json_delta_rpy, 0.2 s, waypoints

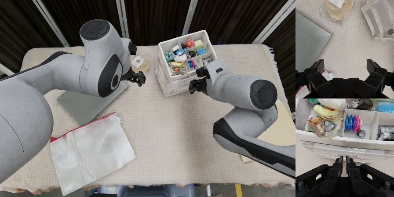R 569 -177 178, 48 24 -85, 47 -88 1, 8. L 555 93 189, 5 -13 -99, -14 -98 13, 85. Camera 260 8 831, 34 1 -94, 3 -100 0

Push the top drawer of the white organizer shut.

{"right": {"position": {"x": 10.9, "y": 4.5, "z": -1.2}, "rotation": {"roll": 0.1, "pitch": 0.3, "yaw": 0.0}}, "left": {"position": {"x": 31.1, "y": 62.0, "z": -25.8}, "rotation": {"roll": -4.5, "pitch": 3.0, "yaw": -10.2}}}
